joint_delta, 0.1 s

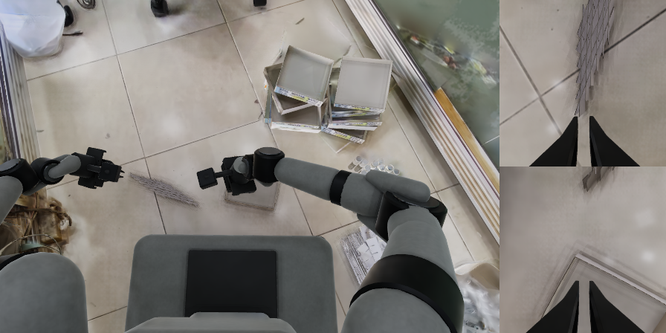R joints -39 27 -77 -90 -4 28 -49, 328 22 79, -20 32 -93, 95 31 -10, 8. L joints -17 61 -37 -70 -12 -38 -47, 362 335 83, 7 -50 -86, -96 20 -19, 10. Camera 123 -39 944, 30 1 -95, 2 -100 0

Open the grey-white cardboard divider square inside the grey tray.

R536477524477553595547501 L500500500500500500500501
